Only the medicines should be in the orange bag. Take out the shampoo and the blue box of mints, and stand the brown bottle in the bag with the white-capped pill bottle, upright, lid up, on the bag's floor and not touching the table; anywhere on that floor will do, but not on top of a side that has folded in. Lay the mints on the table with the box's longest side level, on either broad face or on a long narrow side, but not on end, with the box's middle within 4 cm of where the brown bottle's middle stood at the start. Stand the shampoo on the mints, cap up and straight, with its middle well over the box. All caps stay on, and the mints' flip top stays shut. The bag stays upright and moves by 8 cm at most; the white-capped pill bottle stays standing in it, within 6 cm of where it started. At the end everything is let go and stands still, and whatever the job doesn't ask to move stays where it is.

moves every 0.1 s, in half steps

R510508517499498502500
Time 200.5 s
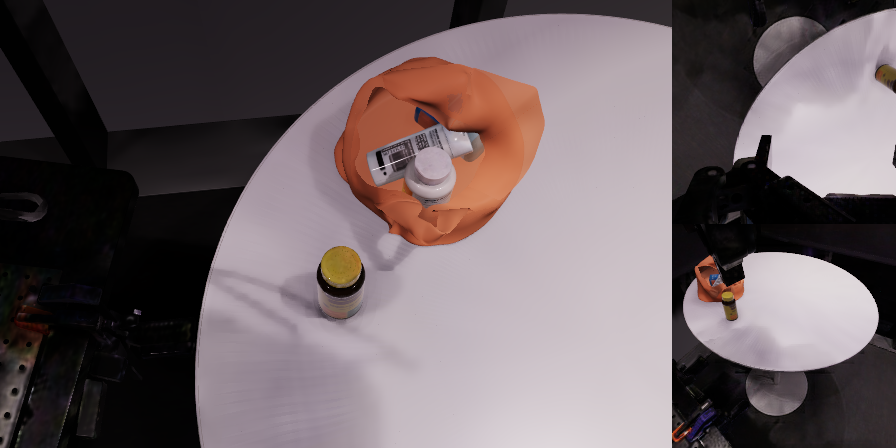C566 R451608254527595514530478593088e332546309

R519514532499494502500
R534524557496492502493
R547532573495490504493
R553534579496490502494
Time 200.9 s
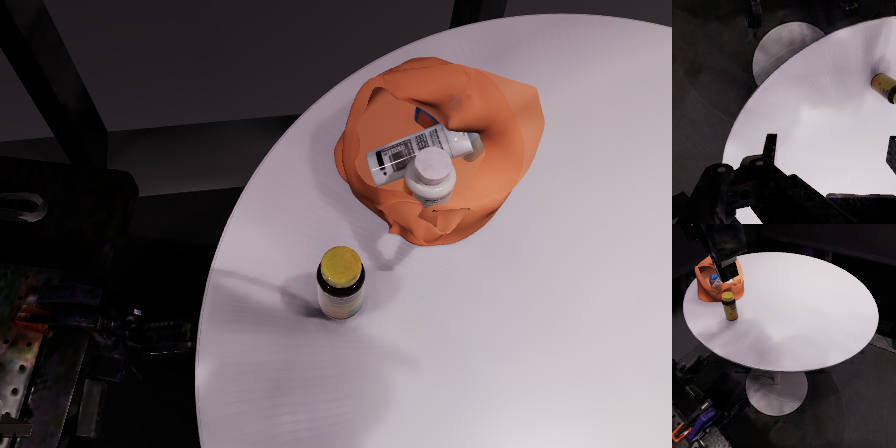C566 R455611260524596513526480595081e333545308

R555536583498492503495
R555536583498492503495
R555534583498492503495
R542524562
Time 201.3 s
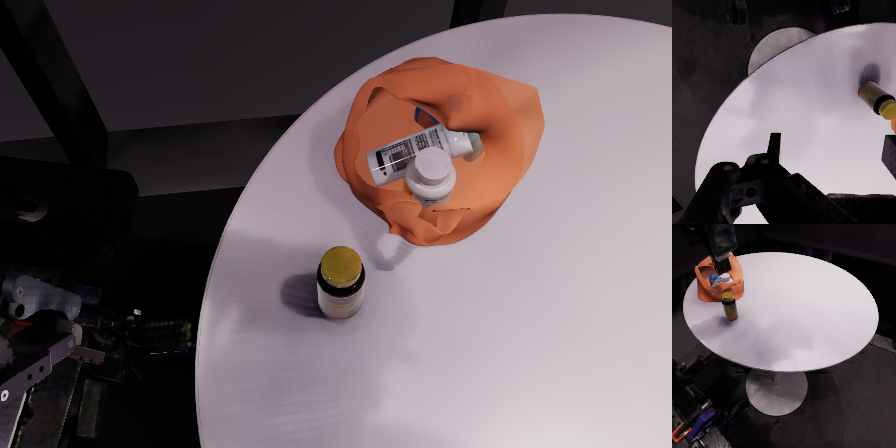C566 R462616272521597512520484597076e336543306

R542524562499496502496
R545526566499496502500
R551530578499494502500
R541524564
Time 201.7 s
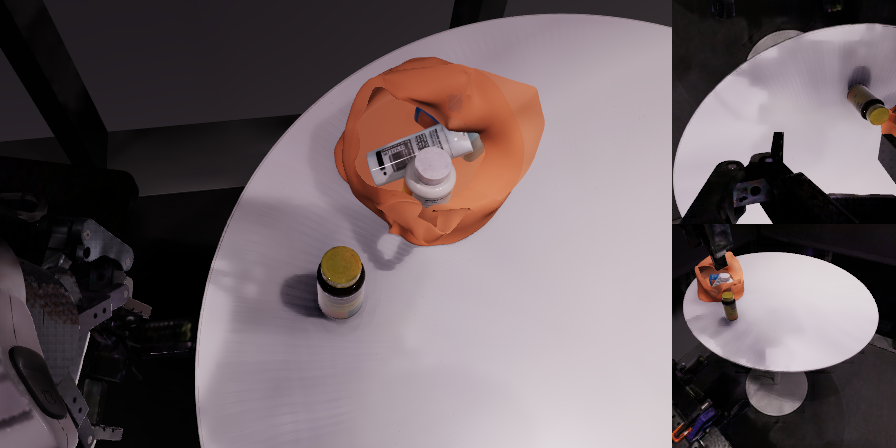C566 R467620281519598511515486598072e340541305

R543528565501496503495
R546528567501494503495
R551532578501492503495
R542524562
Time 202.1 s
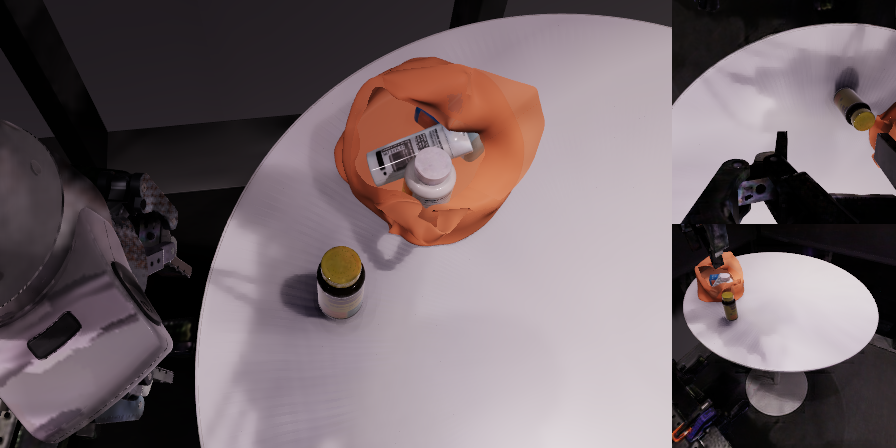C566 R472625290516598511510488599067e345538303

R546524565499496502495
R548522568498496503495
R556524579498494503495
R546516565
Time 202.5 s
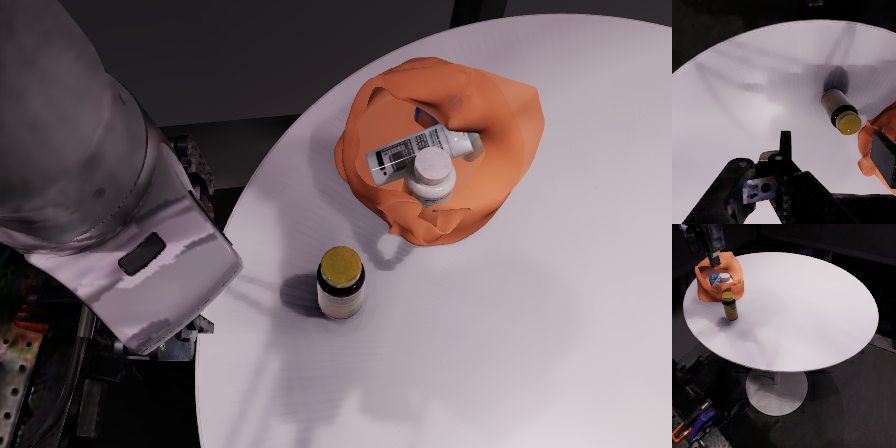C566 R477629297515599509506490599062e351535303

R549520567501496503495
R552522569501494503495
R557526580499494504500
R547518566
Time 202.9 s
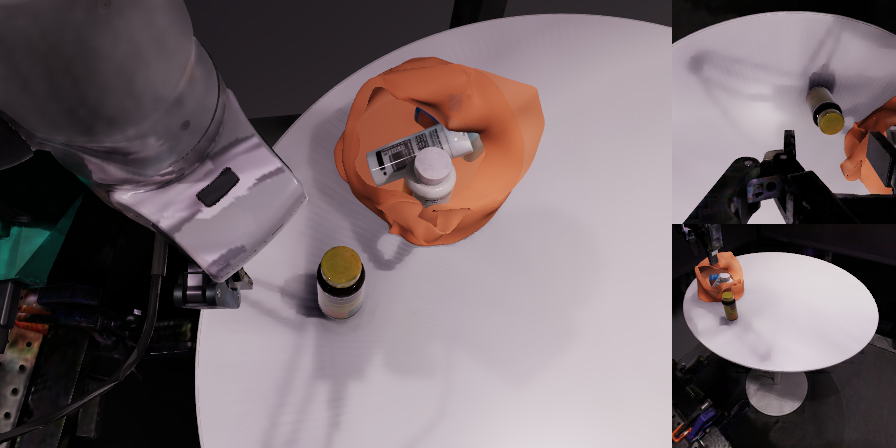C566 R482633306512599508501492600057e359533303

R551522568501496506500
R553524572502494504500
R559526581501494503500
R547520566
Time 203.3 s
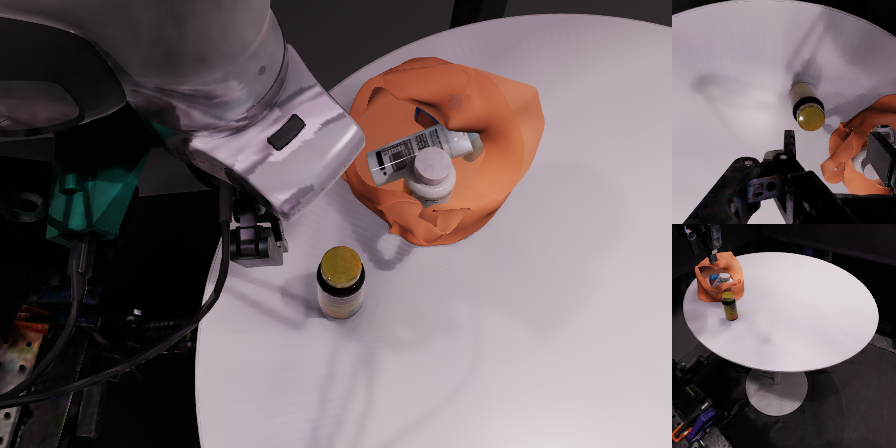C566 R488637316510599506496494600057e370531304

R550522570501496503491
R550524572499494504491
R556526581499494504492
R547520566
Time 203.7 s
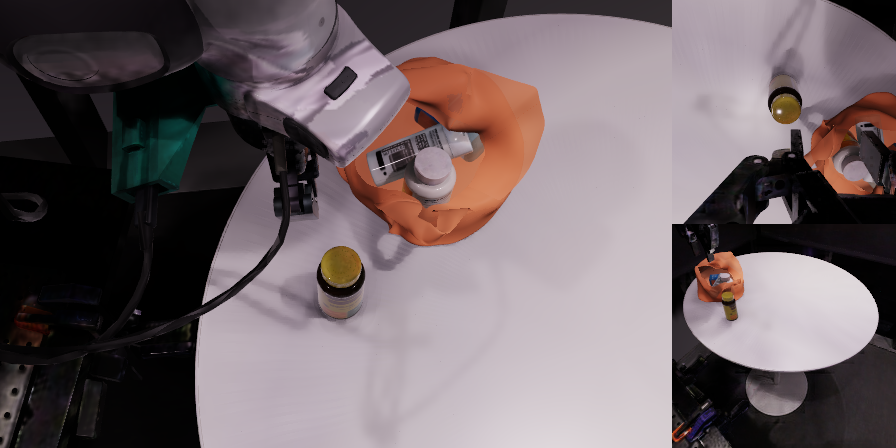C566 R493641325507600506492495600048e378531305

R552524566498496503495
R553526567496494502495
R558528575495492504495
R547522558494494501500
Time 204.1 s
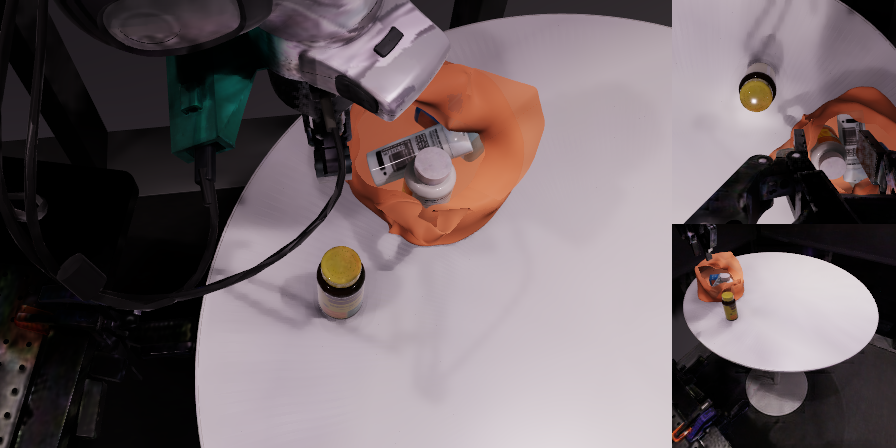C566 R499645336505600506487495599043e390532307

R551524561493494503495
R554526563493494503495
R558528571493492503500
R547522558494494501500
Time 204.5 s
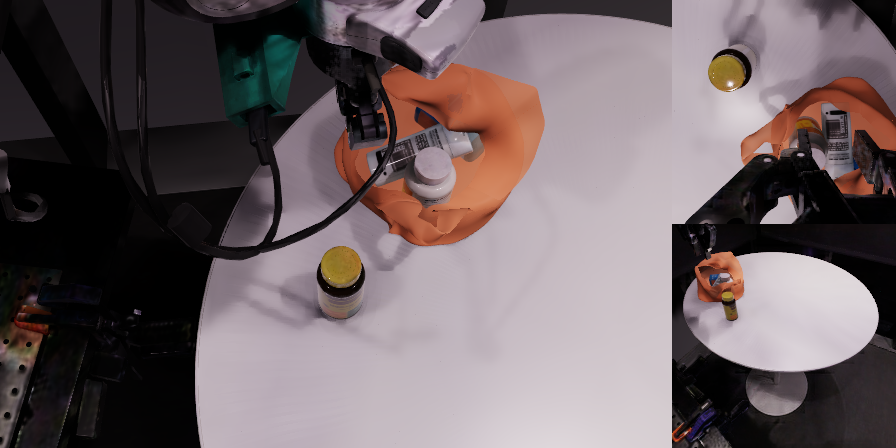C566 R505650345503600504482497598038e399534310

R545522555495494504500
R541520547493496503500
R539516546493496503500
R533514541493496503500
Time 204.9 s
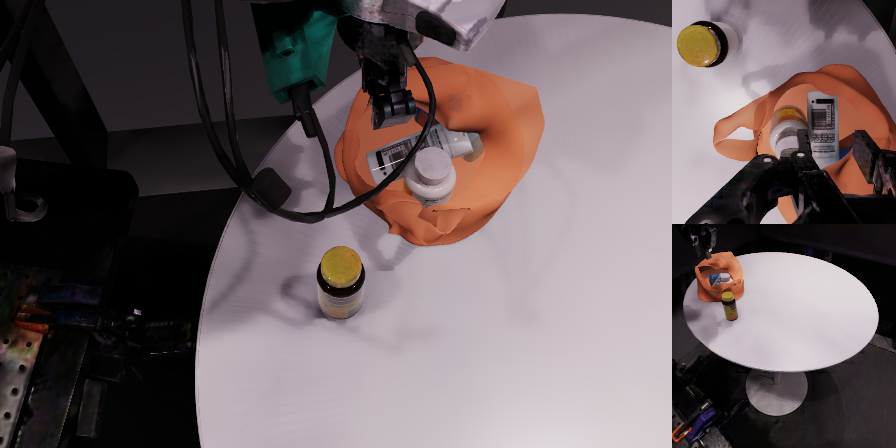C566 R510654352502600503478498598038e408537312

R529510536495498504500
R523506527
R520502521494500501494
R518500517494500501494
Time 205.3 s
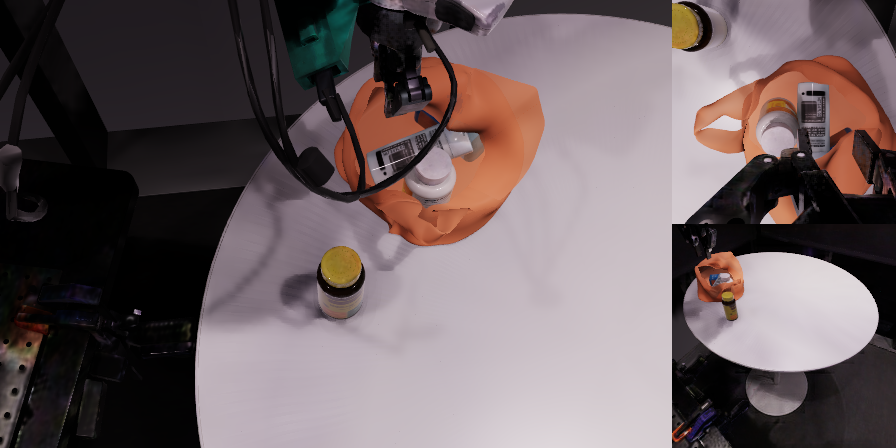C566 R513656356501600503477498597035e412539314

R515500517494500501495
R512500518
R514502519494500501500
R513502516
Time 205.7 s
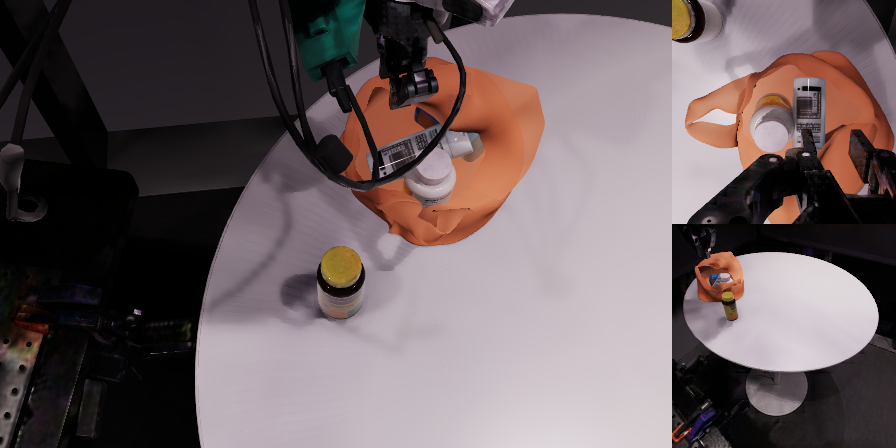C566 R514656358501600502475498597032e414540314

R509500511
R508498506
R506496502
R504494501
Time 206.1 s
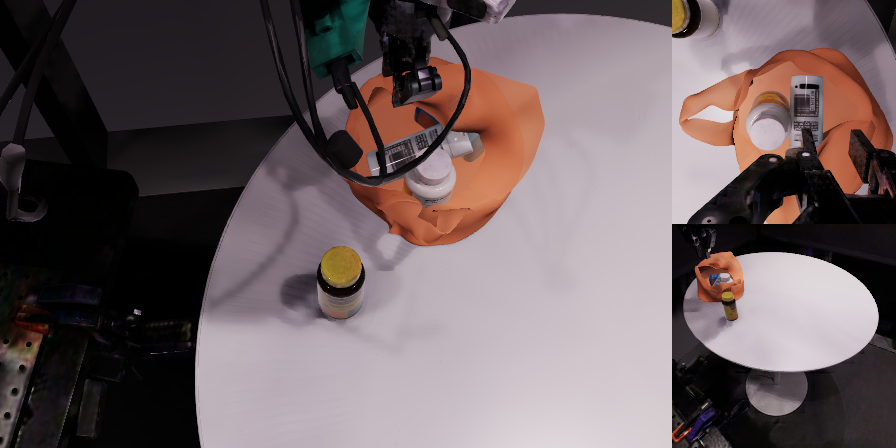C566 R515657359501600502475498597032e415540315

R504494501
R503494502
R502496504
hold
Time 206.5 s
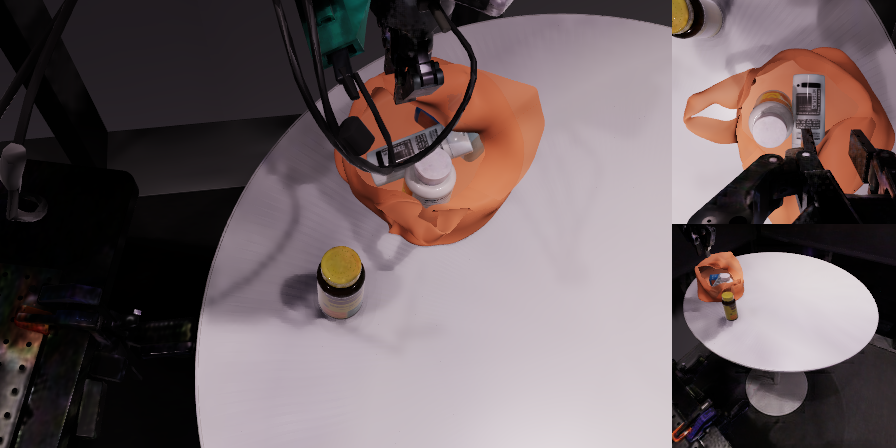C566 R515656359500600500476500597032e415540315

hold
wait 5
R492520497501500496500
R486538495503500492500
R477566494505500486500
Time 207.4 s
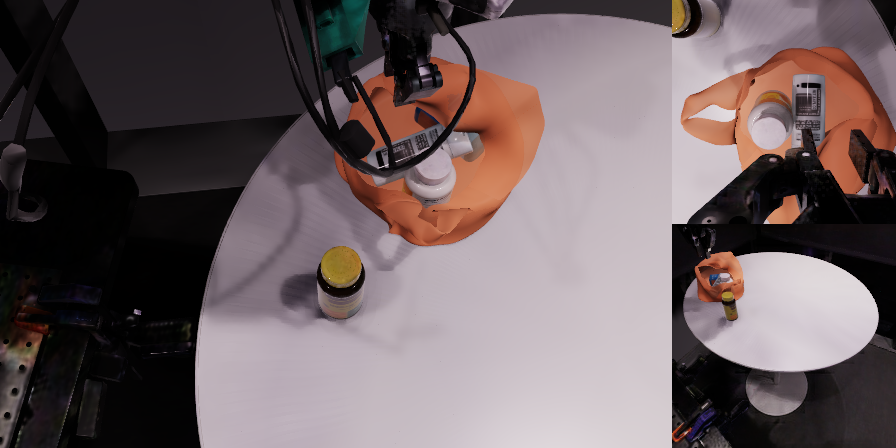C566 R515658360502600500476500597032e416541315

R470588492505502482500
R471576490504502483500
R473580489505500482500
R482580490505500479500
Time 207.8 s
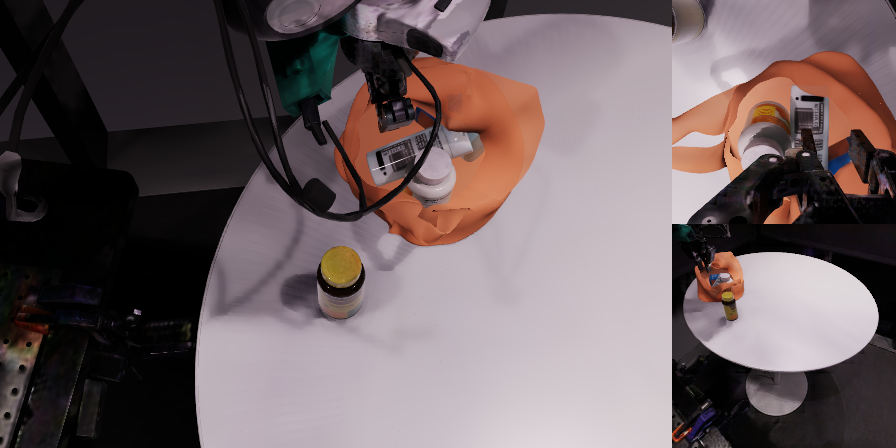C566 R512671360509600502476500597032e417541316

R490560491504500483500
R490560491503502488512
R494558491502502489512
R498562492503502492523
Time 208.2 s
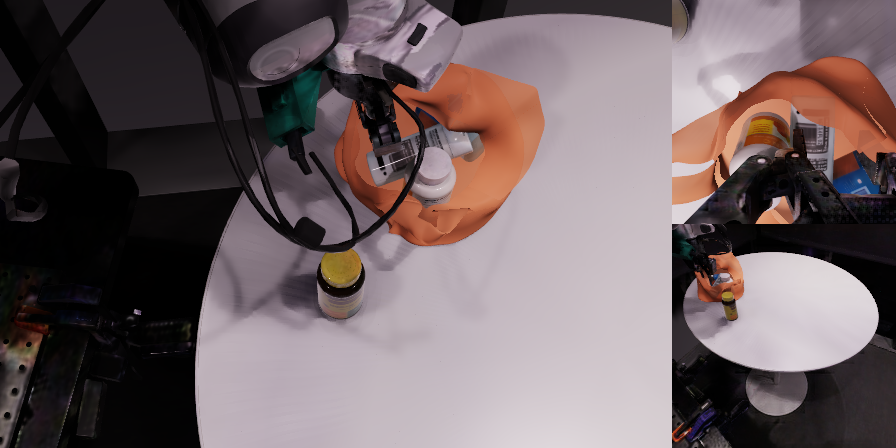C566 R511680359515599503476500597044e420544317

R498570492502500494513
R500568493501500496516
R503562492501500496505
R504542493
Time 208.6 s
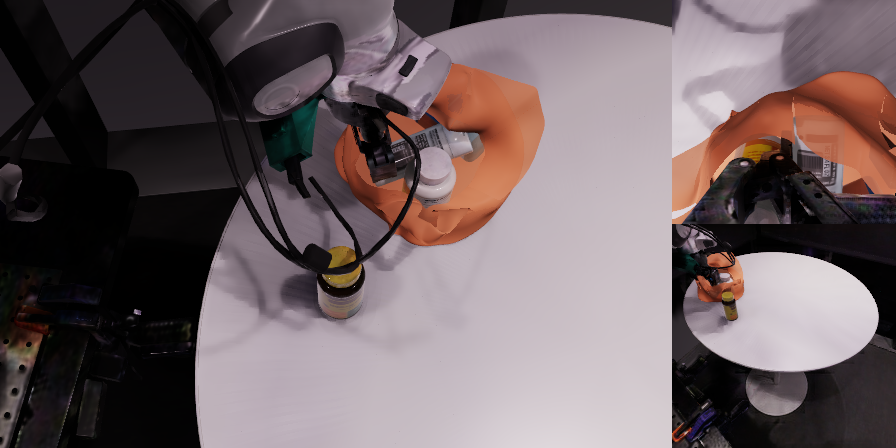C566 R511689359515599503476500597061e425547319

R508532496
R511526495
R511522495
R508520496
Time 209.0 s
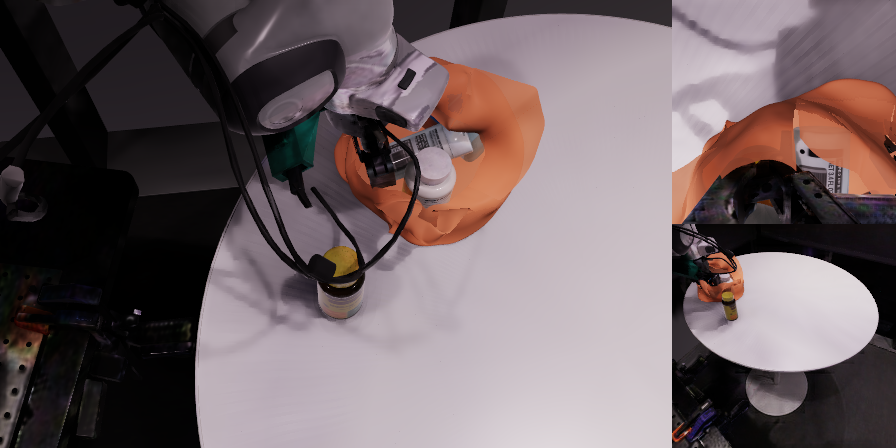C566 R511695359515599504476500597061e428550320

R508518496
R509518494
R509518494
R509520494
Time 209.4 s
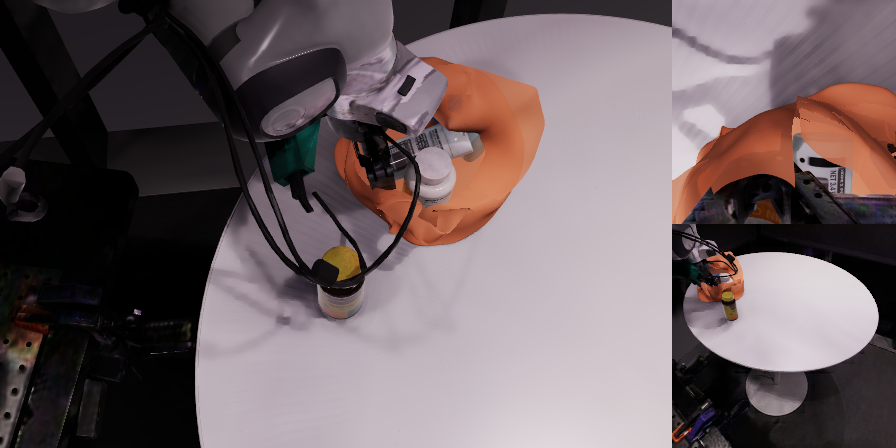C566 R511697359515599504476500597061e430551321

R509516494
R509510494
R507506493
R507500493
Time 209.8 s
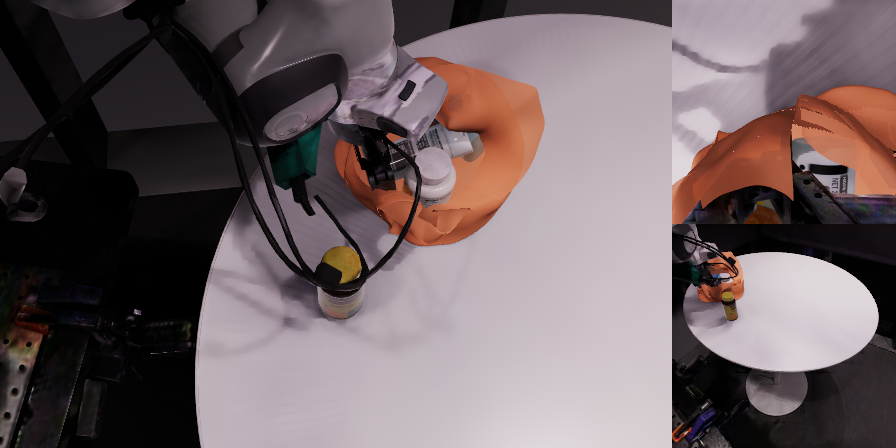C566 R511699360515599504476500597061e431553321

R506500492
R503500492
R499500494
R496502495
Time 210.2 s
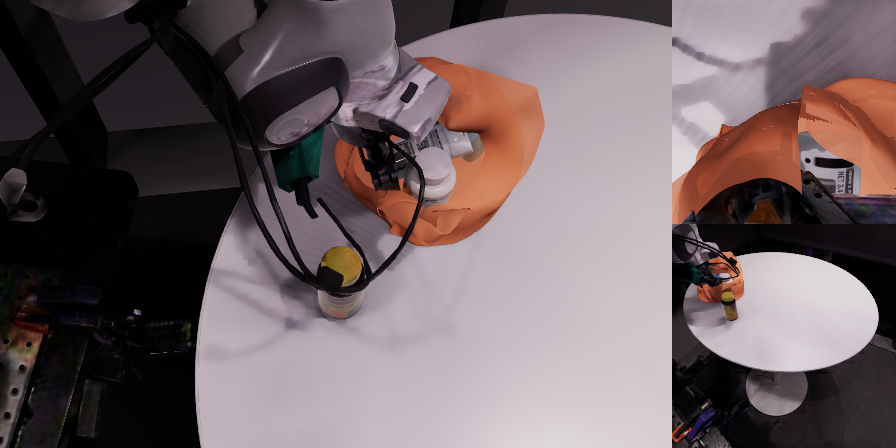C566 R513699359517598504476500597061e431553321

R495500497
R494500498
R494500498
R497498498
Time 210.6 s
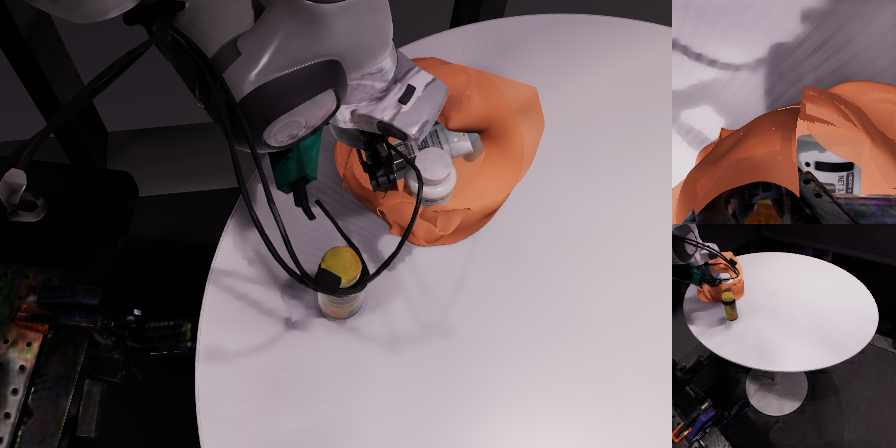C566 R512699359517598504476500597061e431553322

R497498498
R498496499
R498496499
R498496499
R498496499500500500460
R498496499500500500460
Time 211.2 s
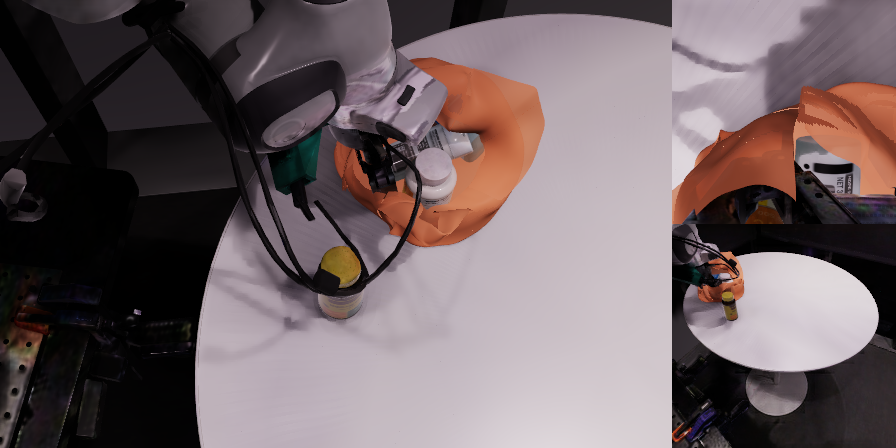C566 R512700359517598504476500597051e431553322

R498496499500500500460
R498496499500500500460
R498496499500500500460
R498496499500500500460
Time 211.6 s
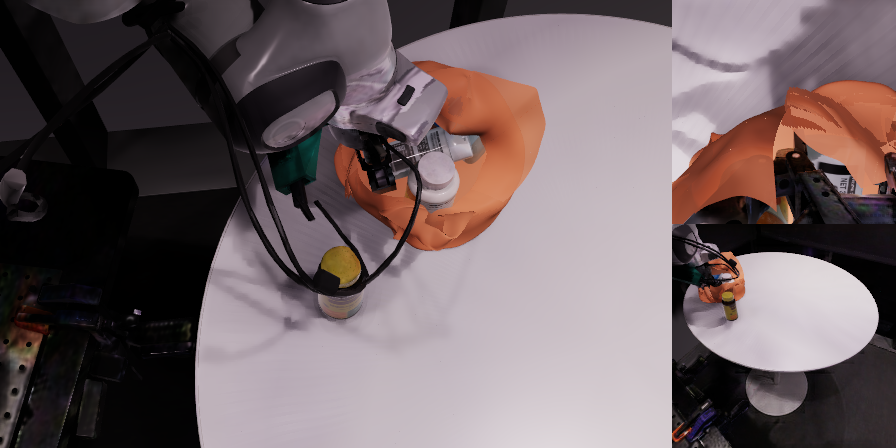C566 R512700359517598504476500597043e431553322

R498496499
R498496499
R500496500
R500496500
R503496499
hold
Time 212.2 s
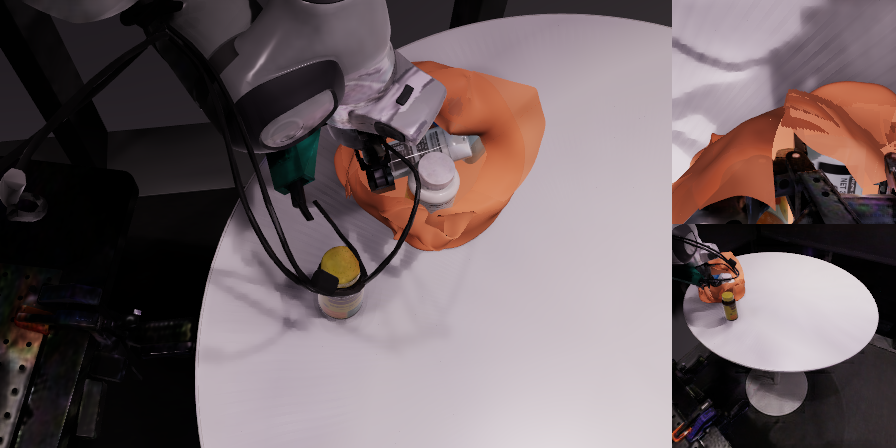C566 R512699359517598504476500597043e431553321

R500480500501500498490
R498462499502500494490
R495436497504500491490
R492414494503500488490
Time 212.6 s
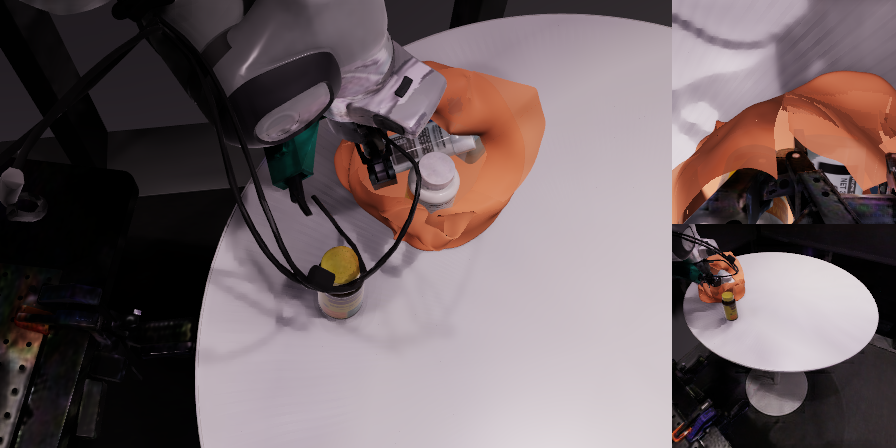C566 R512696359519598505476500597043e429551321

R489402495505502486490
R487396494505502486490
R489386495502502489490
R491380496
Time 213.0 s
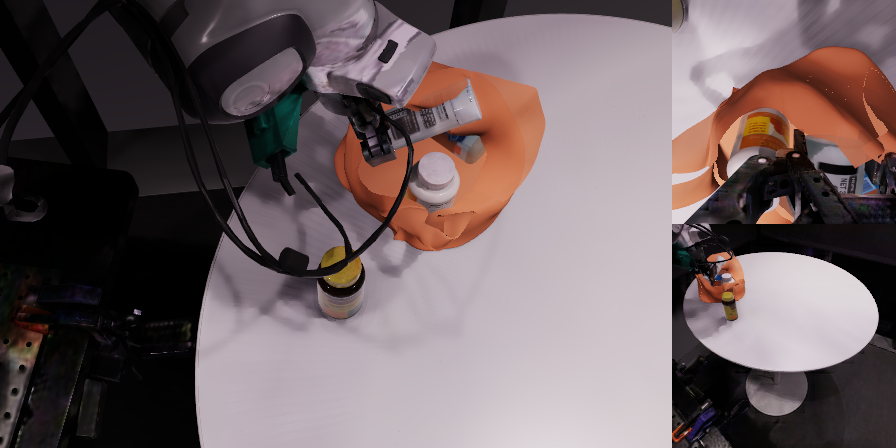C566 R512679358527596506476500597043e417542317

R491376499
R490374501
R491396503
R492420504
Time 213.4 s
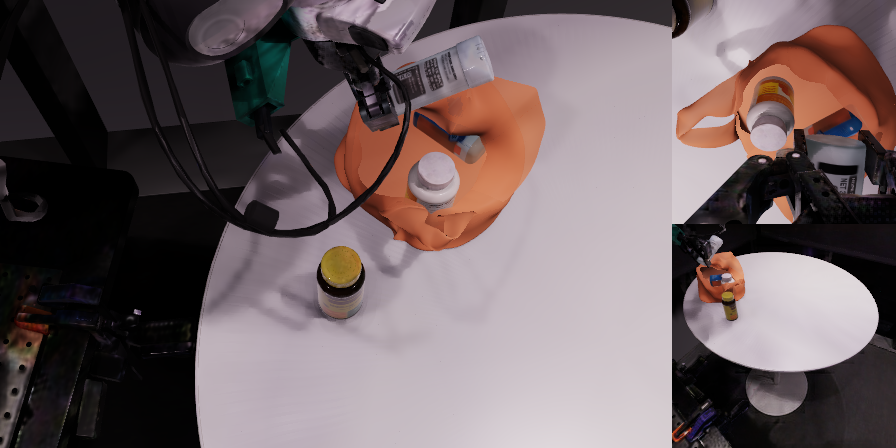C566 R511661357529596505478502598043e405536314

R494456506502496504490
R496484507504496505490
R497500508504496505490
R499506509503496507490
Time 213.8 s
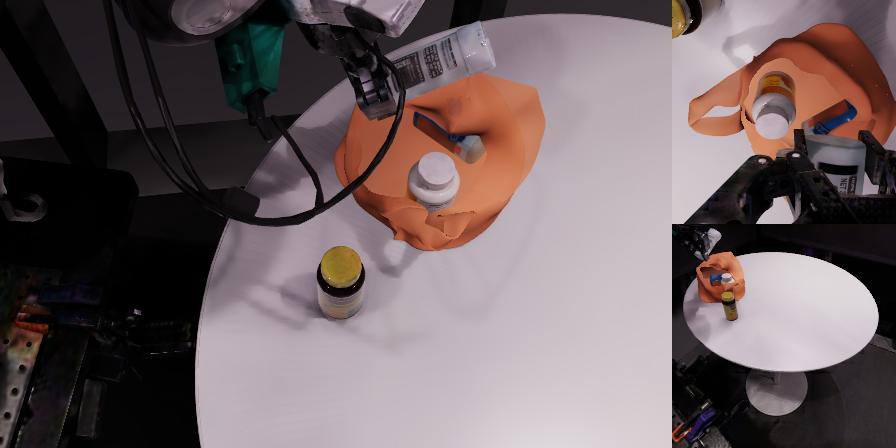C566 R511656357529596505478502598043e401535313

R501504510504496505490
R501502513504496505490
R504502512
R506500509
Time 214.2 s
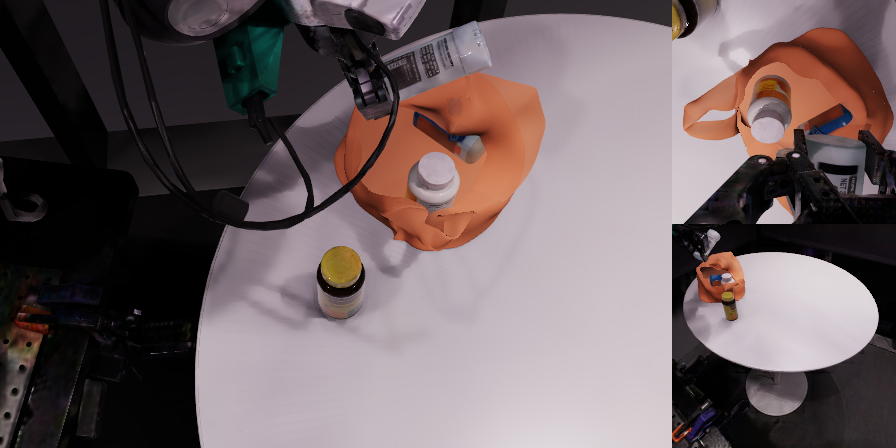C566 R510657357527596506477500597043e401535313

R507500507
R508500506
R508502503
R508504503
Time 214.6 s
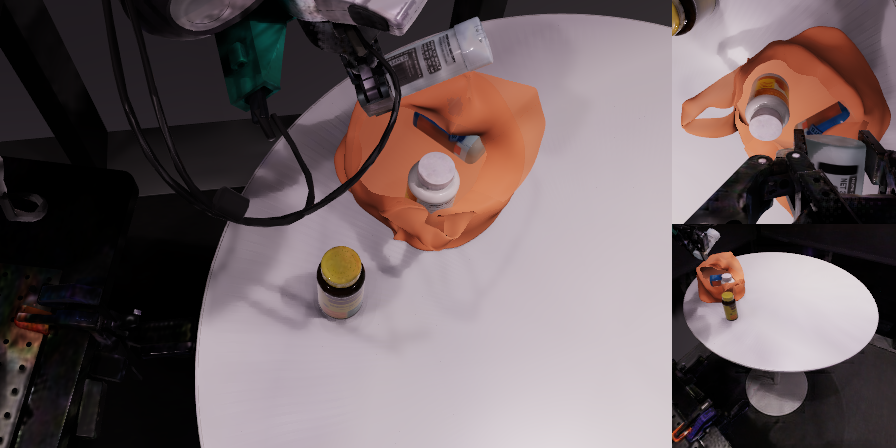C566 R510656358527596507476500597043e401535313

R506506502
R503506502
R502504501
hold
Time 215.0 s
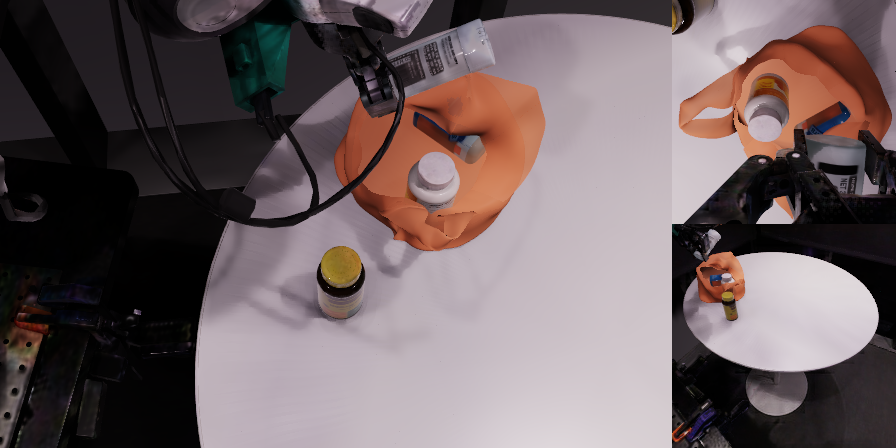C566 R511657358526596507476500597043e403535313

hold
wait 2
R490498479501506503490
R481498461501512506490
R468498433501518510490
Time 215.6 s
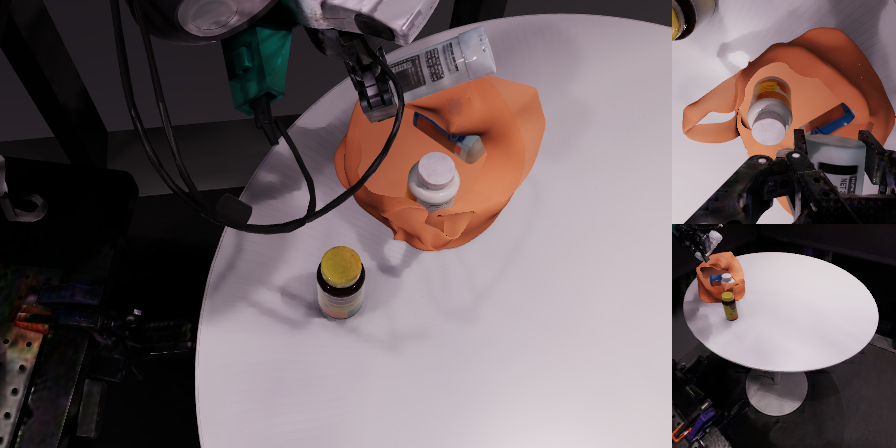C566 R511658356525597507480498598043e402535313

R457496413501520510490
R446492401499522512490
R450488423500516507490
R445486424500518507490
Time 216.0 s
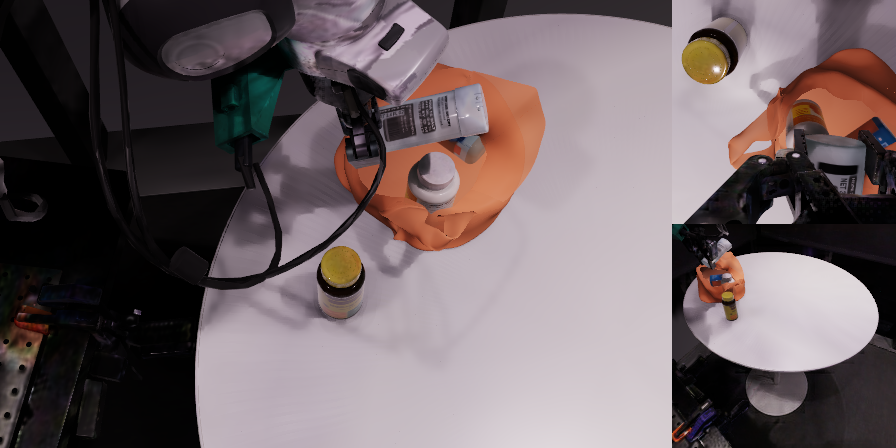C566 R507659345519598505490497599043e400534310

R439486423502520508490
R435490410501522510490
R445490424500518507490
R444496421501520510490
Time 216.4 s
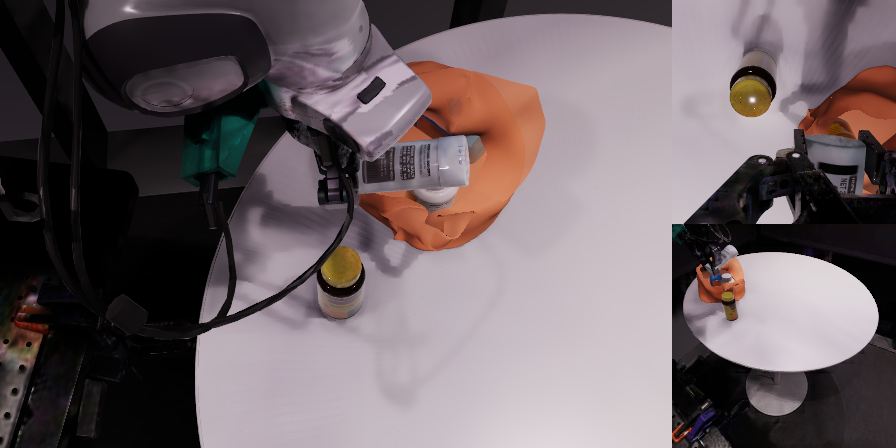C566 R502659334514599504500496600043e396533308

R442504422502522511490
R438510413501524513490
R449508429502520508490
R449514429502522508490
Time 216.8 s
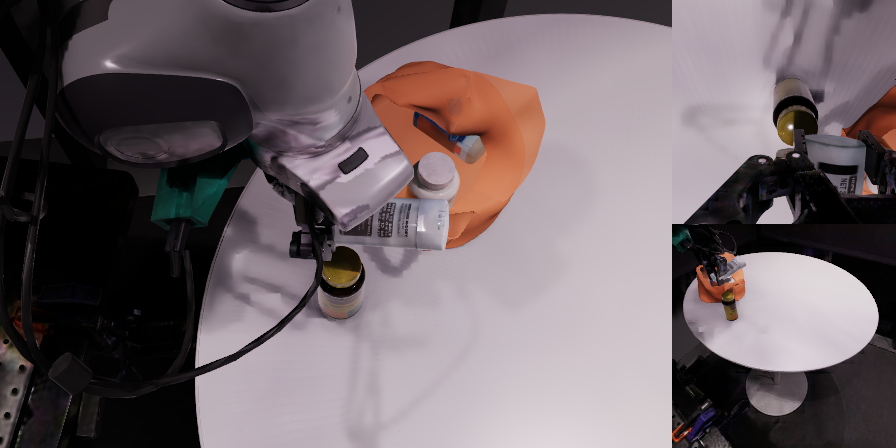C566 R497662323508600503511496599043e394532306

R447522433502524511490
R442530425503528514490
R452524439502522511490
R455534441501524510490
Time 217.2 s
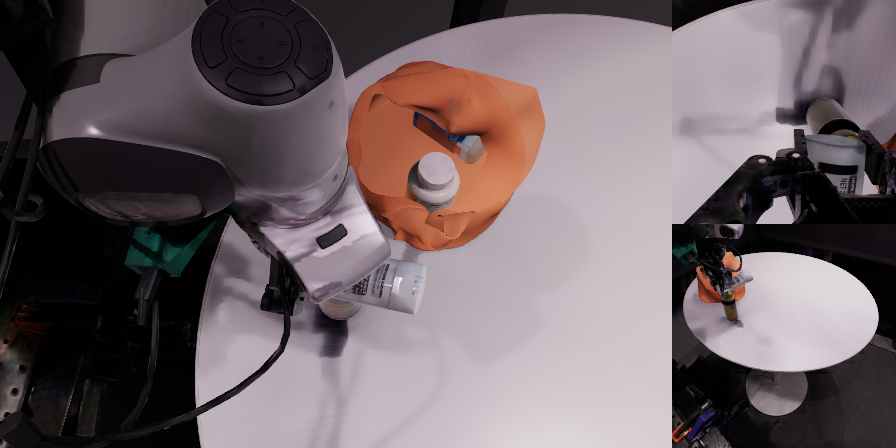C566 R492666314503600504520496598043e394532305

R458546445502526511490
R457560439503530514490
R464554449501524513490
R467560449499526512490
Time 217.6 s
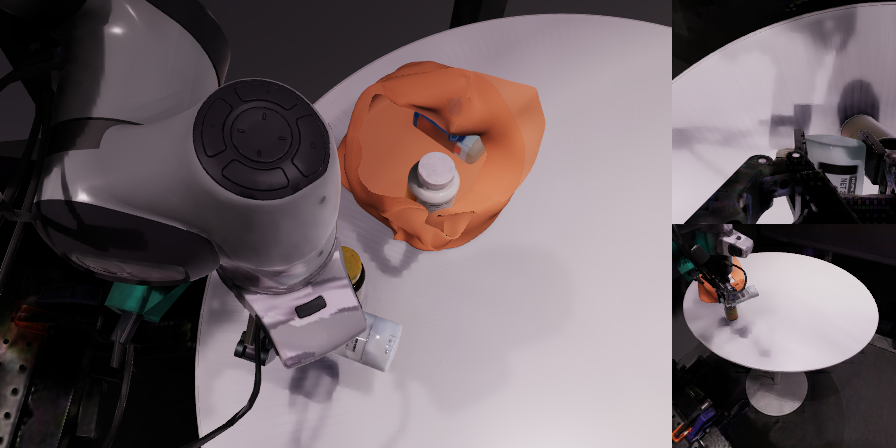C566 R486673305496600506532496595043e398533303

R470566448499526512490
R469574445499530512490
R475562454499526509490
R479566457499524509490
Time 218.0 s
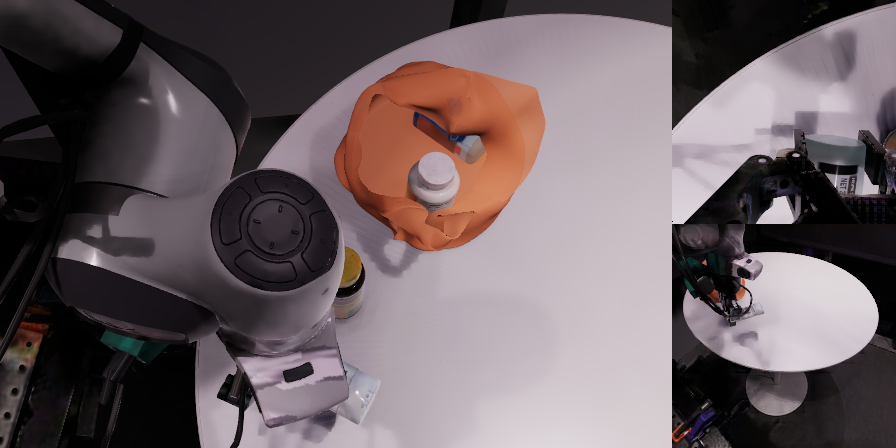C566 R482682298490599507542497591043e405535302

R482564462499524509490
R485562466499522509490
R492546473498518506490
R497542479496512502490
